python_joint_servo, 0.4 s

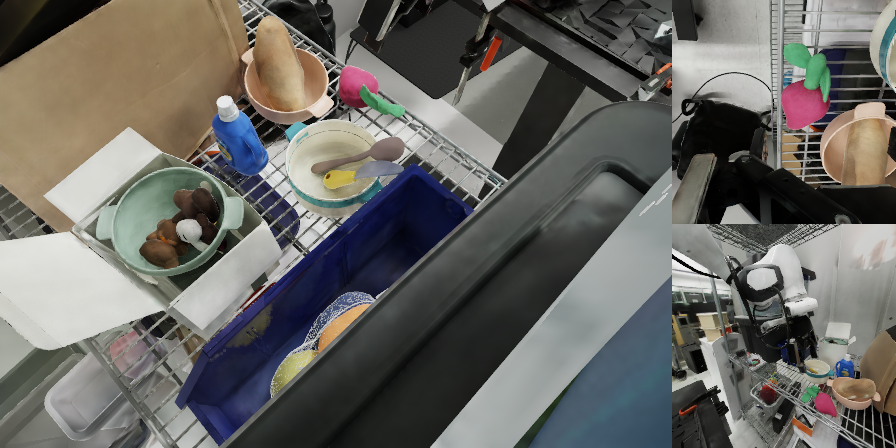R joints 56 47 -62 -121 47 142 50, 587 -99 155, 8 -23 -97, 99 11 6, 84. Camera 938 208 546, -28 -35 -89, -76 65 -1
arm.servo_j([0.977, 0.828, -1.084, -2.108, 0.815, 2.479, 0.864])
arm.gripper.move(0.084)

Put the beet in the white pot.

arm.servo_j([1.016, 1.011, -1.090, -2.055, 0.798, 2.495, 1.043])
